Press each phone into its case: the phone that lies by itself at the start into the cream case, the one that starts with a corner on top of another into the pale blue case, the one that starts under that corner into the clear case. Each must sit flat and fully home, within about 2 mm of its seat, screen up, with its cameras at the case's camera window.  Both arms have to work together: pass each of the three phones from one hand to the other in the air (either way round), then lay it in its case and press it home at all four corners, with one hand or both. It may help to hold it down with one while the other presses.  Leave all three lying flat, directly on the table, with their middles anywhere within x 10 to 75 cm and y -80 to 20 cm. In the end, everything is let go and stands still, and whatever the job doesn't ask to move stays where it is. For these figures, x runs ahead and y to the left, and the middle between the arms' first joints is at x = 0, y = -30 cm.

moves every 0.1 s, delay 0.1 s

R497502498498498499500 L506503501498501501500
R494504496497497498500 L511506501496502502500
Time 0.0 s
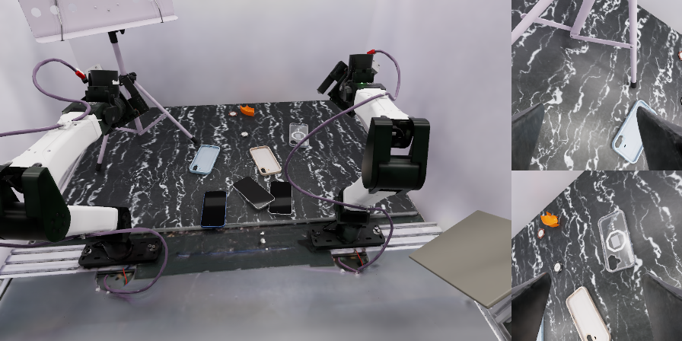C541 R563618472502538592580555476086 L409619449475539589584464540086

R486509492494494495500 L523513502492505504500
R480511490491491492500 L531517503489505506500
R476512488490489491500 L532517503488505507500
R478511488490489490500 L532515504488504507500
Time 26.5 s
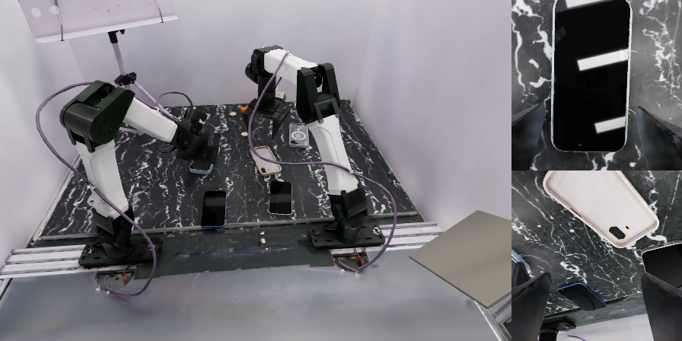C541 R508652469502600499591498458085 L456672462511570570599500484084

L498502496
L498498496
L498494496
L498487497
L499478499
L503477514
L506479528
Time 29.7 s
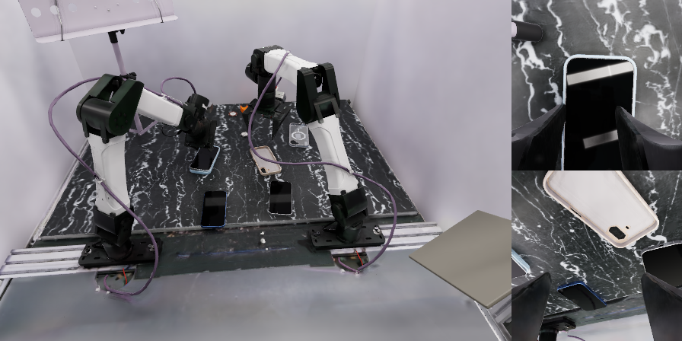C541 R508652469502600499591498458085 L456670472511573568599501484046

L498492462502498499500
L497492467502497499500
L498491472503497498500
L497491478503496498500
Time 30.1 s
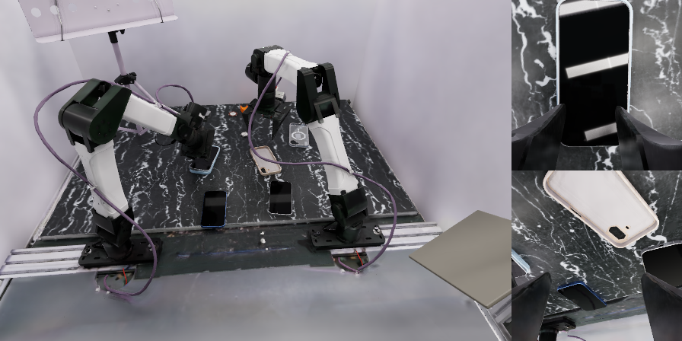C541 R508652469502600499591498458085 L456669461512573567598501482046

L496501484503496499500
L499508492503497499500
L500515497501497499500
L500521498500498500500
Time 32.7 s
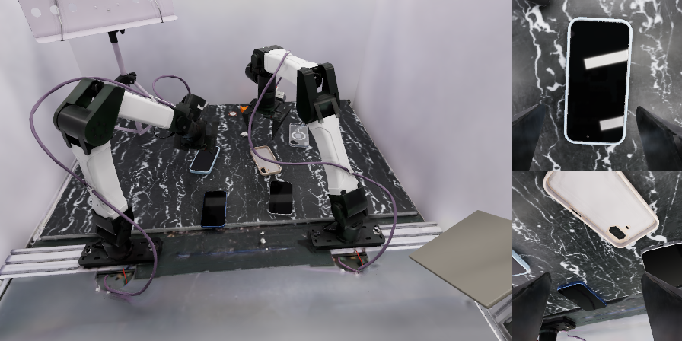C541 R508652469502600499591498458085 L455662465510571569599500486084

L499498501
hold
hold
hold
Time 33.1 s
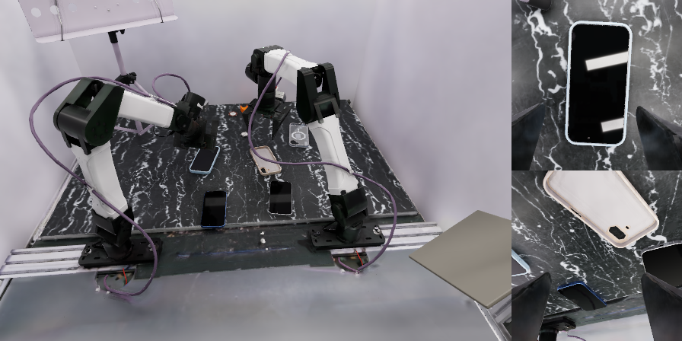C541 R508652469502600499591498458085 L455662465510572569599500486084

hold
R503499500501499501500 L507499498499500500500
R505499501502498501500 L513499495498500500500
R512498503505495501500 L526500488495500501500
R518497506508492502500 L537503481492499501500
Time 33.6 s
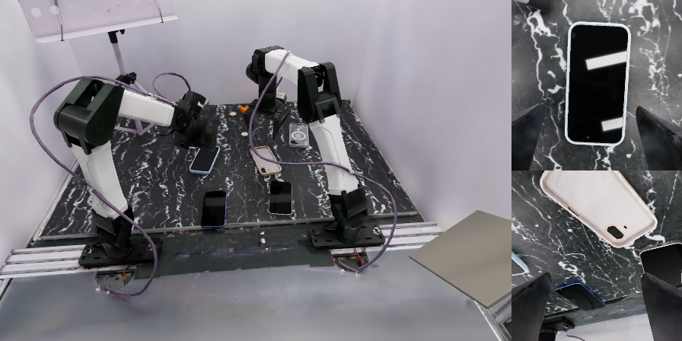C541 R509652468501600500591499459085 L457661465511572568599500485084

R522497508510489502500 L543505475490498501500
R525496511512487503500 L540506473489495502500
R525496515514485503500 L535507473489494503500
R525498515515484502500 L533507473489493503500
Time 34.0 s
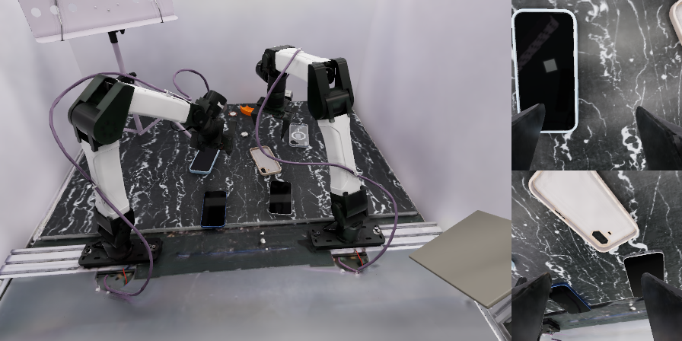C541 R517650468498600508594505467085 L473661459513578561598498482084

R517500514512487501500 L521507479491493503500
R517500515512487501500 L521507478491493504500
R518500516513486502500 L523507477491493504500
R523501515513485502500 L530506476490494504500
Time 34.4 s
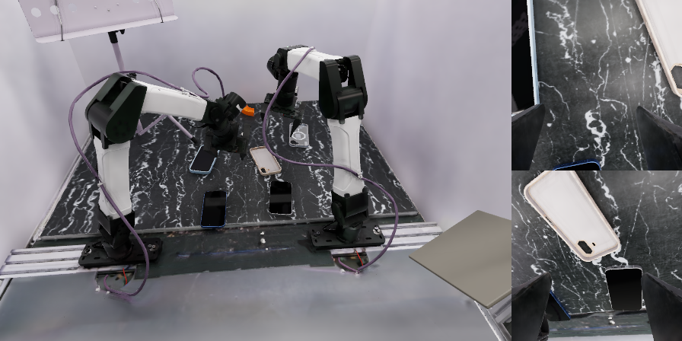C541 R524649470495598517597509479085 L483662454511583554599497484084

R519499514511488502500 L524506478492495504500
R516496516512487503500 L523506476492495504500
R514497515512485504500 L522507476491494505500
R518499512513484504500 L530506474490494505500
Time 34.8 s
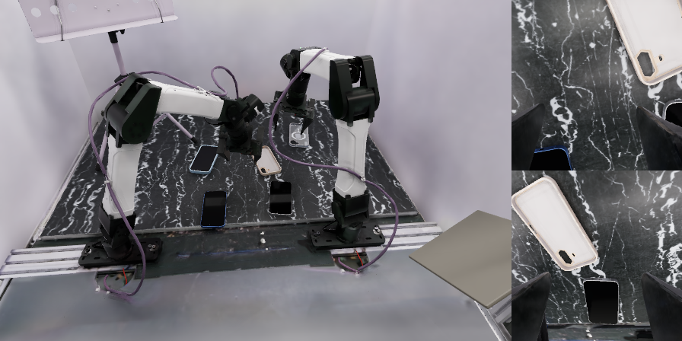C541 R532648471492596526599511489085 L494662449510587548599497486084

R514499512511487504500 L523506477492495504500
R513497514512486504500 L522507474491496505500
R512496516513484504500 L521507473490495505500
R516498515513483504500 L531506473489495504500
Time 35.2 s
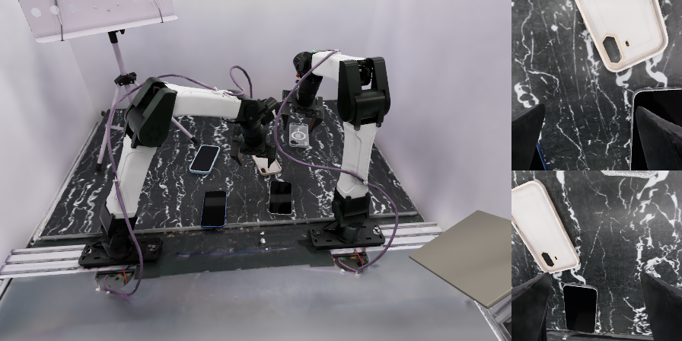C541 R538647472488594533599513498085 L503662444508590543599497487084

R513498513511486504500 L523507475490496504500
R513496515512485504500 L522509469489497505500
R513496515513483505500 L521509469488497506500
R517497515514482505500 L528508470488496505500
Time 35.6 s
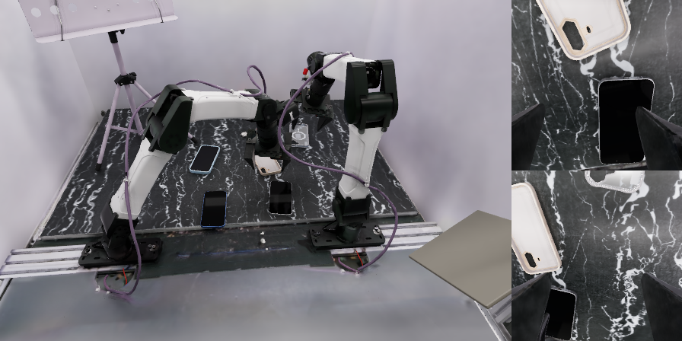C541 R545646474482590540598515512085 L515662440507593536599497489084

R518497515517480506500 L523518471489497505500
R514496517520477506500 L513528470490497507500
R499498516522474506500 L499532476492497507500
R487499517523472506500 L495531485495497506500
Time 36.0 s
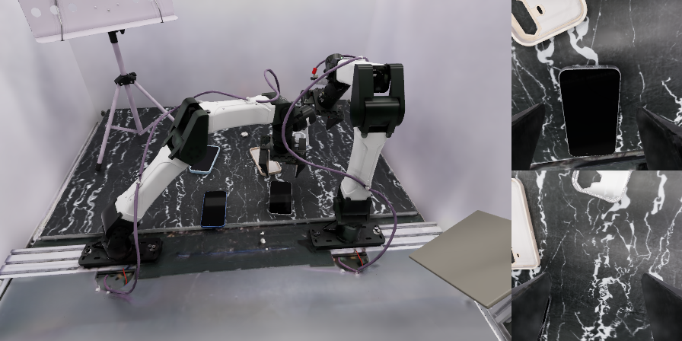C541 R554647474473584548595516527085 L524668434505596529599497490084

R477500517524471506500 L494521490497497504500
R474499518525472507500 L496515493498498503500
R473498518525473507500 L499510495
R475496517524475507500 L499509495
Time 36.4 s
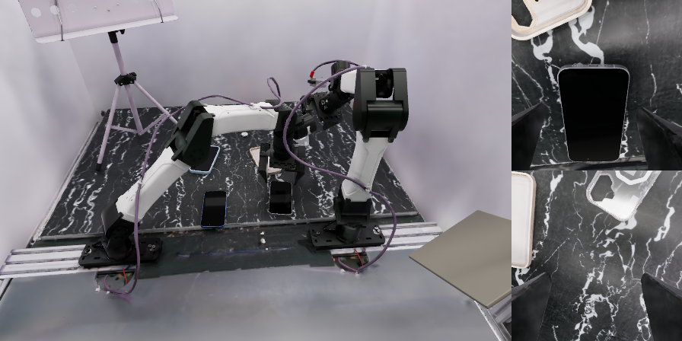C541 R551649475460575553587514547085 L523671433503596527600499491084

R477494517521478506500 L499509495
R479493515519481506500 L499508495
R480493514518482506500 L498508495
R481495511517483506500 L498507496
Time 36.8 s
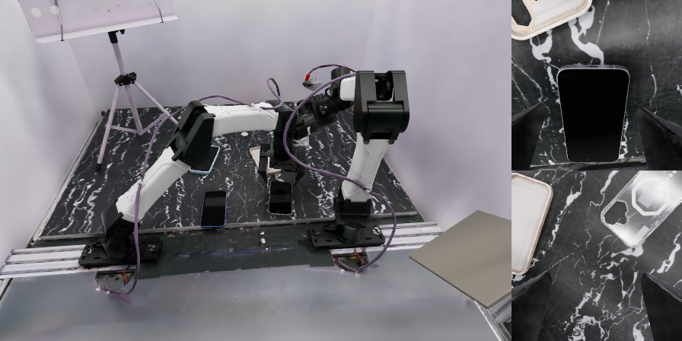C541 R546650477447564556577508564085 L523672432502596526600500492084

R484495510514486505500 L498505496
R486494509512488504500 L499502498
R488493509511489504500
R489494508509491504500
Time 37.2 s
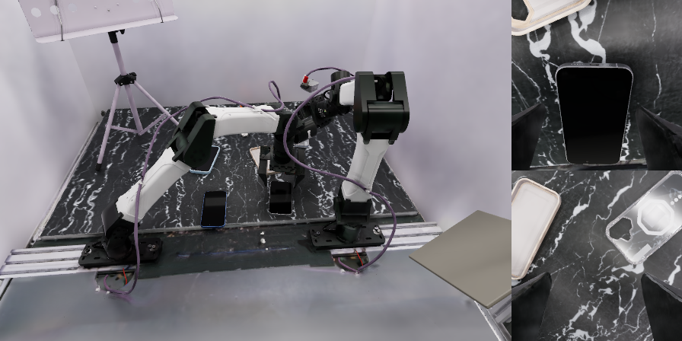C541 R543650478442559556571503570085 L522673431501597526600501492084

R491496506507492504500
R492497505505494503500
R493497505504495503500
R494498504503495503500
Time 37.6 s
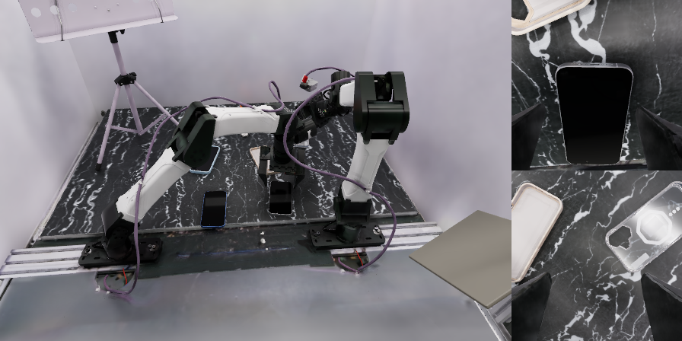C541 R543649478440557556569502572085 L522673431501597526600501492084

R494498504503495503500
R495499504503496503500
R496501504502498502500
R498503502
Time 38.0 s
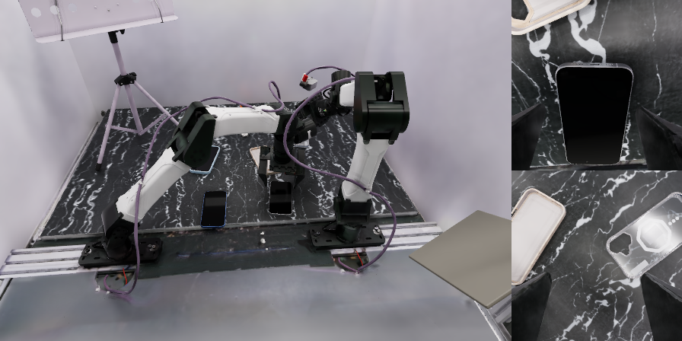C541 R541647479436553556566500575085 L522673431501597526600501492084

R499506501
R500506499
R500505499
R500503498
